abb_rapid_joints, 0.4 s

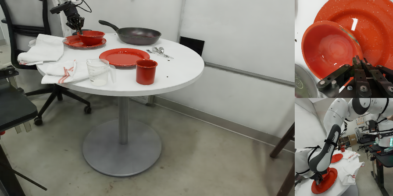R joints 26 66 -1 -65 -27 128 18, 709 254 56, 15 -34 -93, -39 84 -37, 4. Camera -1 -801 357, 70 50 -52, 62 -78 7
MoveAbsJ [25.9,65.7,-1.3,-65.0,-27.1,127.7,18.1], vmax, fine, tool0;
g_MoveTo 4.3;

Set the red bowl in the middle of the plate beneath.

MoveAbsJ [26.1,65.1,-1.5,-65.8,-27.3,128.2,18.7], vmax, fine, tool0;
g_MoveTo 0.2;
